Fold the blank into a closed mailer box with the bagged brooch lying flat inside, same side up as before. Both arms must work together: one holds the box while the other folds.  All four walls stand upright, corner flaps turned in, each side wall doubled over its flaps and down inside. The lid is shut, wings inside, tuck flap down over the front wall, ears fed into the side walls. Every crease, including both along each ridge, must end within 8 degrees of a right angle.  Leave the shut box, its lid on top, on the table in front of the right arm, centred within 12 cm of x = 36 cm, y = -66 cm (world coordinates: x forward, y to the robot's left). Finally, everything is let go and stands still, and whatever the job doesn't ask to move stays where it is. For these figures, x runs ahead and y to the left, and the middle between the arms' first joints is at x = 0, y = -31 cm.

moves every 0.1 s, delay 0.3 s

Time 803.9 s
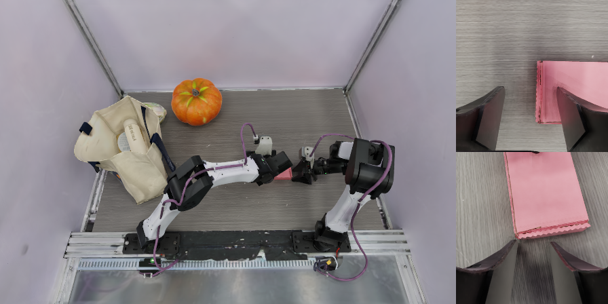C560 R565732360413547512515503599040 L530726368497570571600500504065

R500499504 L498502494498502502500
R501499504 L498502494498502502500
R501499504 L498502494498502502500
R501499503 L498502494498502502500
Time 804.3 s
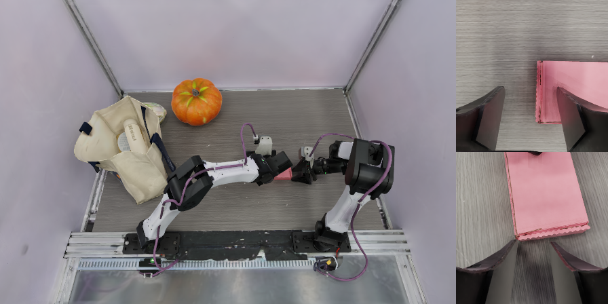C560 R565731360413547512515502599040 L530726368497570571600500504065

R500499502 L498502494498502502500
L498502494498502502500
L498502494498502502500
L498502494498502502500
L498502494498502502500
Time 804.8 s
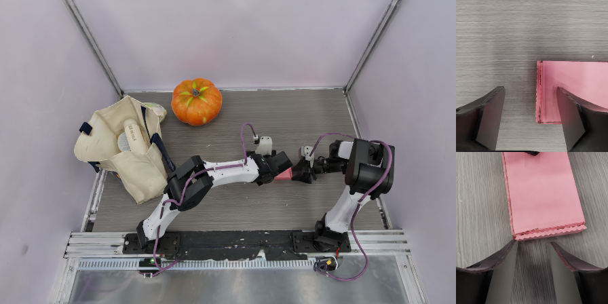C560 R565731361413547512515501599040 L530726368497570571600500504065

R499500500 L498502494498502502500
R498500500 L498502494498502502500
R497500500 L498502494498502502500
R496500499 L498502494498502502500
R497500499 L498502494498502502500
R497500498 L498502494498502502500
R498500498 L498502494498502502500
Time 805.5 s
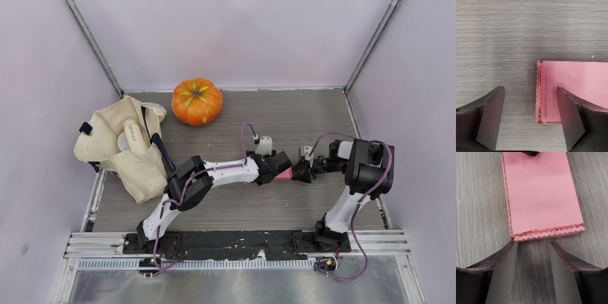C560 R565731361413547512514500599040 L530726368497570571600500504065

R498500498 L498502494498502502500
R497500498 L498502494498502502500
R497500498 L498502494498502502500
R497500498 L498502494498502502500
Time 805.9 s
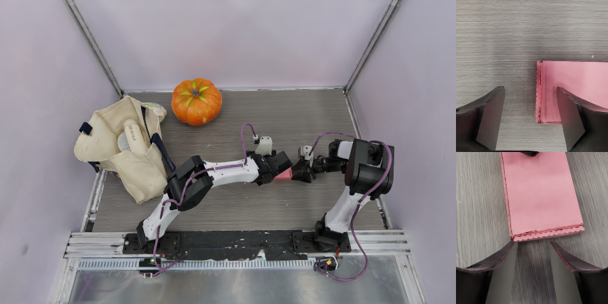C560 R565731361413548512515501599040 L530726368497570571600500504065

R498500498 L498502494498502502500
R498500498 L498502494498502502500
R498500498 L498502494498502502500
R498500498 L498502494498502502500
R498501498 L498502494498502502500
R498500498 L498502494498502502500
